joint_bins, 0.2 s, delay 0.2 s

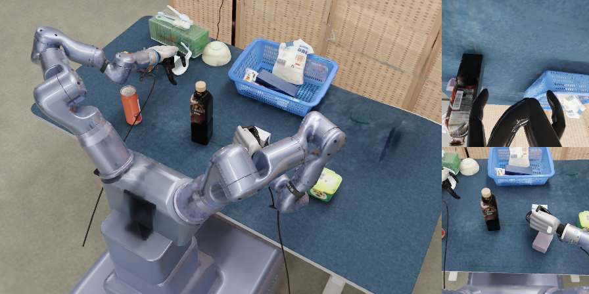R joints 64 -85 -31 -102 -82 87 -100, 369 -111 122, 65 -4 -76, 6 100 1, 61, tips -34 89 121, -50 137 136, -46 76 90, -56 72 72, -63 75 50. L joints -37 -75 -46 -110 -2 60 61, 474 249 153, 17 -68 -71, 97 25 0, 89, tips 30 77 130, 44 151 136, 39 78 83, 46 79 64, 56 80 46. Camera -506 -483 1207, 56 32 -77, 50 -87 0

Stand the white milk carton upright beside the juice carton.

125 124 127 136 125 129 129 40 128 128 128 128 128 128 128 128 128 128 128 128 128 128 128 128 128 128 128 128 128 128 255 128 128 128 128 128 128 128 128 128 128 128 128 128 128 128
